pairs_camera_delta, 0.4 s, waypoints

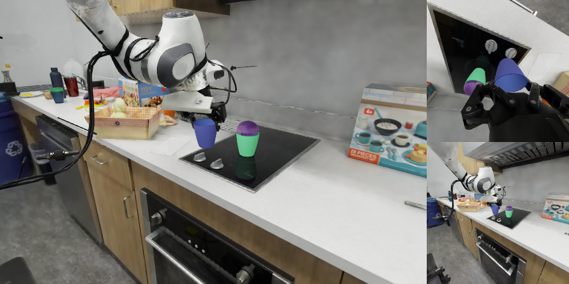R -22 -46 772, 16 69 71, -93 -13 33, 77. Camera 351, 0 -93 -37

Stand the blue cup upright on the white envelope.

position x=-126 y=-44 z=+108 rotation rx=-0.9 ry=-20.0 rz=-7.7 grip=-40
